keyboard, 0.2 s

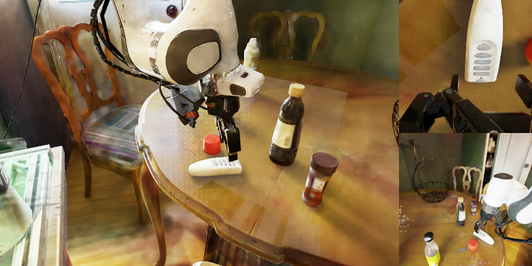R 74 393 532, 16 99 4, -19 0 98, 72. Camera 456, 1 55 84, 100 -1 0

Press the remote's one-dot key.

> x1
